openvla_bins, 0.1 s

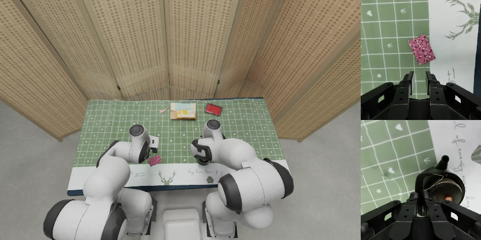R 169 191 1205, 1 52 86, -25 83 -50, 6. L -202 202 1149, 0 47 88, -3 88 -47, 20. Camera 1261, 0 -49 -87

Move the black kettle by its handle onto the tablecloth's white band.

126 135 124 128 125 123 0 131 133 136 128 128 128 60
